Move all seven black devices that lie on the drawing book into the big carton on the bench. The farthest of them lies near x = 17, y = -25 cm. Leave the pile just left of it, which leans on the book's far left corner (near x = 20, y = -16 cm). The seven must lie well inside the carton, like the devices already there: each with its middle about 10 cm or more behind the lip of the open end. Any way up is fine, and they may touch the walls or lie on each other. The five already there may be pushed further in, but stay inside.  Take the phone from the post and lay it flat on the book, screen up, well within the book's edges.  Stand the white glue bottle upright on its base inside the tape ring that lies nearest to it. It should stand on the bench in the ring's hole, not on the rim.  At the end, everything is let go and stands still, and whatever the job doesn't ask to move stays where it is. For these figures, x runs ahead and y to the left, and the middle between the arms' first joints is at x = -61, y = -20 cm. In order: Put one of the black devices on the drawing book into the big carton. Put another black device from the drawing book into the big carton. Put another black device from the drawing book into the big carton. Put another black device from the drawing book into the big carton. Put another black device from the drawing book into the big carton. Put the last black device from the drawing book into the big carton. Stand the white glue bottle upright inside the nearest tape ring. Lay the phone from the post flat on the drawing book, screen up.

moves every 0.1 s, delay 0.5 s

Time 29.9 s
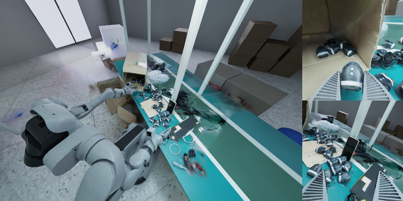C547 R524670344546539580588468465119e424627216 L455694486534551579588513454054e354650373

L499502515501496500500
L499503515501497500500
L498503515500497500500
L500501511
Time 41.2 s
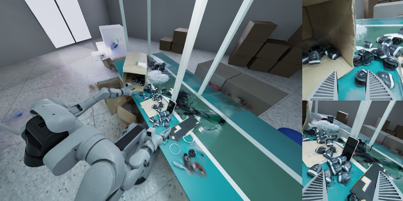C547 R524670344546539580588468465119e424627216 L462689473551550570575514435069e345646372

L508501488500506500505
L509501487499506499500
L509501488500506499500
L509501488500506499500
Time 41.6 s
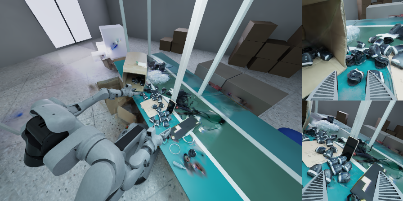C547 R524670344546539580588468465119e424627216 L465689468557550566570513430069e343644372

L508501488500506500500
L508501488500506500500
L509500487500506499500e498499499
L509500488500506499500e498500499
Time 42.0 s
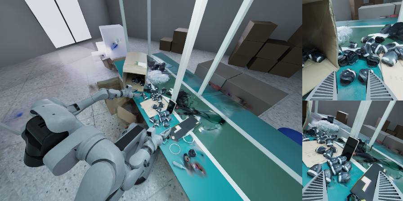C547 R524670344546539580588468465119e424627216 L469690463562550560564512424073e341643372

L508501488499506499500
L508500489500506499500
L508501489500506500500
L509501488500506500500
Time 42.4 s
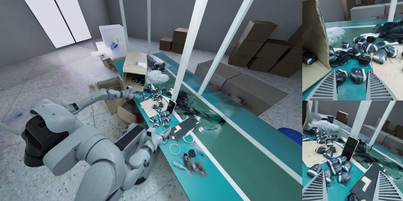C547 R524670344546539580588468465119e424627216 L472690458567550555557512419073e339641373

L509499489500505499500
L508499490500505499500
L508500489500506499500
L509500489500506499500
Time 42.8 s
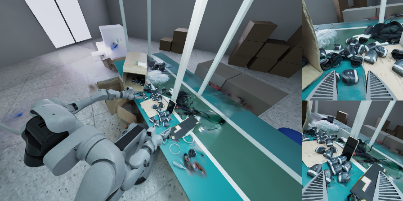C547 R524670344546539580588468465119e424627216 L476691453572549549550511414073e339640373

L509500490500506500500
L509499490500506500500
L508498491501505499500
L508499490500505499505
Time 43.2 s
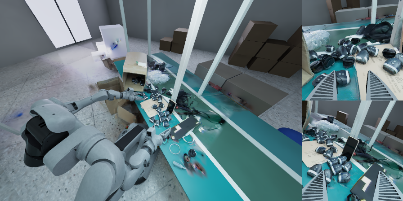C547 R524670344546539580588468465119e424627216 L480691448576549542544510411073e338639374

L508500488500506499505
L509499489500506499500
L509500489500506499500
L508499490500506499500
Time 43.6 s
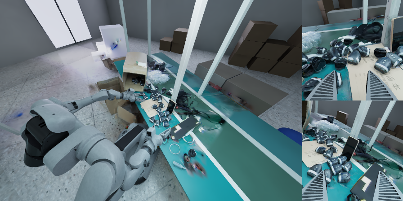C547 R524670344546539580588468465119e424627216 L483692444580549536536509407073e339638375

L508499490500506500500
L508499491500506500500
L508498492501505499500
L507498492501504499500
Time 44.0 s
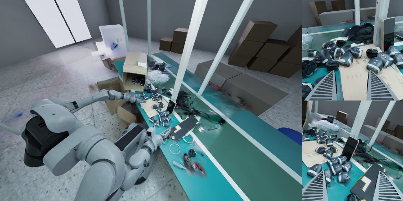C547 R524670344546539580588468465119e424627216 L487692438583548529528509405076e339637376

L507499491500504499500
L506499493500504499500
L505499495500503499500
L505498495500503500500
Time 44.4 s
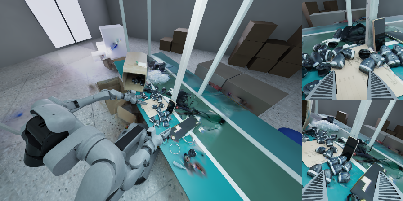C547 R524670344546539580588468465119e424627216 L490692434585548522520508402076e341637378

L505499494500503500500
L504499495500503500500
L504500495
L504498496500502499500
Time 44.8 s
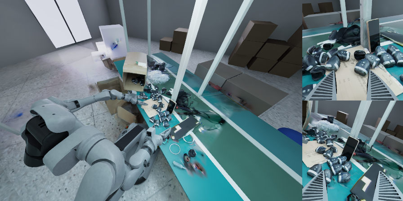C547 R524670344546539580588468465119e424627216 L492693431586547518516508402076e342637379

L504499495
L504499496500503499500
L504499496
L504498497500502499500
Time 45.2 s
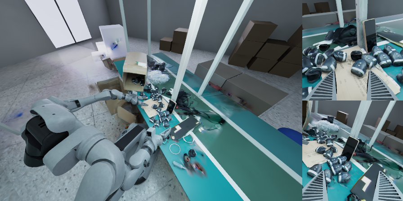C547 R524670344546539580588468465119e424627216 L494693429587547514512508401076e343636380

L504499495
L504499495500502500500
L504499495500503500500
L503498496
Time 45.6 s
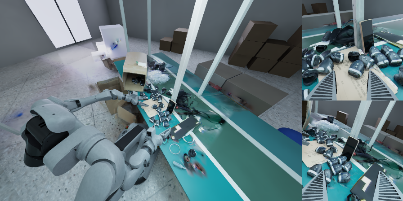C547 R524670344546539580588468465119e424627216 L495693427588547512509508401076e344637380

L504498496500502499500
L503499496
L502499499
hold
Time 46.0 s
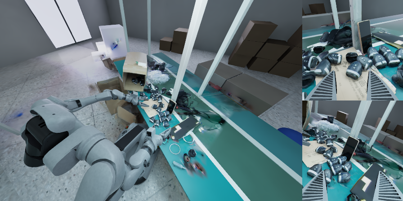C547 R524670344546539580588468465119e424627216 L496693425588547509507508401076e344637381

hold
L501499498
L500499498
L505503499500502500500
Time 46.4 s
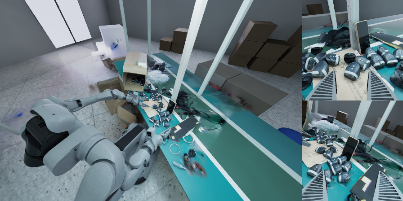C547 R524670344546539580588468465119e424627216 L497693424588546508505508400076e345637381

L509507500
L511507503500502500500
L512507502
L512507503500502499500
L512507501
L512507502500502500500
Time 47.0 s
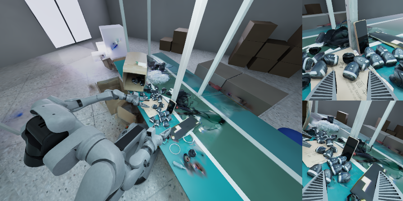C547 R524670344546539580588468465119e424627216 L498694424588547506503508400076e346637382

L508504501
L507502503
L507505502500501499500
L508506500
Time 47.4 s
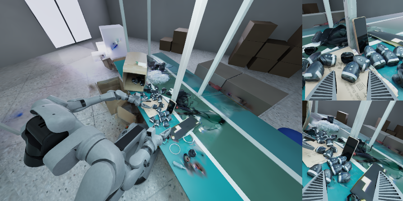C547 R524670344546539580588468465119e424627216 L503698424588546504500507400076e352638383

L508504501500501500500
L507504501
L506503502500501500500
L505503501
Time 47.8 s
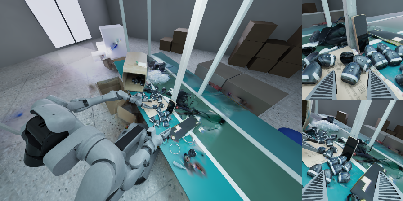C547 R524670344546539580588468465119e424627216 L506701425588547502498507400076e356639384

L505502501501501499500
L505503500
L504503500
L504502500
